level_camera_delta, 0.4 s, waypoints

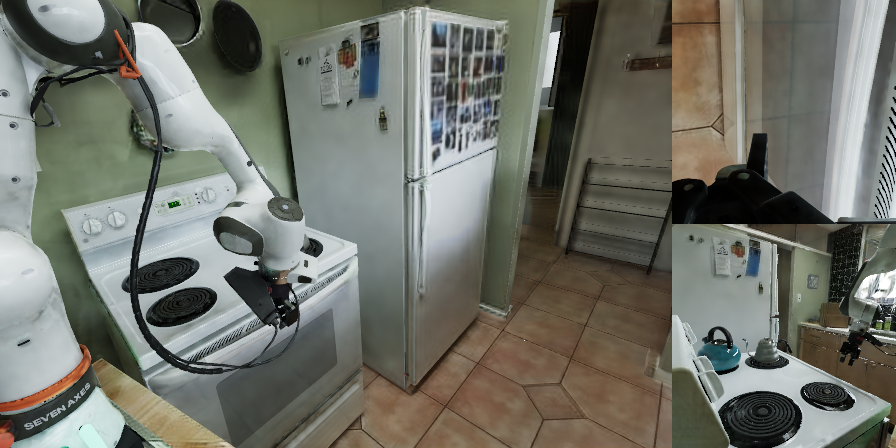R -201 515 691, -26 92 29, -67 -39 63, 81. Camera 545, -3 37 93, 100 8 0

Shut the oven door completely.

R495487491499501504507
